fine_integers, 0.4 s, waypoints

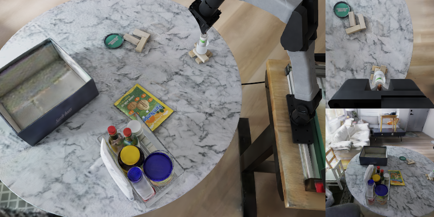R 365 -278 142, 28 -23 -93, -61 -79 1, 9. Camera 468 454 905, 4 -46 -89, -100 -7 -1
36519,-27780,14178,28057,-9581,5256,925

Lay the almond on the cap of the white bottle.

36075,-27592,13541,28310,-9566,5042,546
